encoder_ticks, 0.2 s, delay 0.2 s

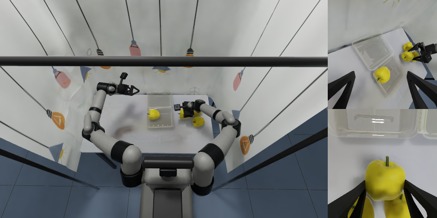R joints -67 35 -83 -76 17 15 -45, 499 -120 83, 10 27 -96, 99 9 13, 62. L joints -55 49 -38 -71 66 50 -46, 572 238 256, 37 -71 -60, -49 -70 52, 88. Camera -157 3 1252, 51 2 -86, 3 -100 -1
1283,2447,1105,1183,2240,2224,1539,62,1418,2606,1611,1243,2799,2618,1523,88

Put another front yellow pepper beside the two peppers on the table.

1304,2436,1109,1202,2225,2204,1552,22,1418,2606,1611,1243,2799,2618,1523,90
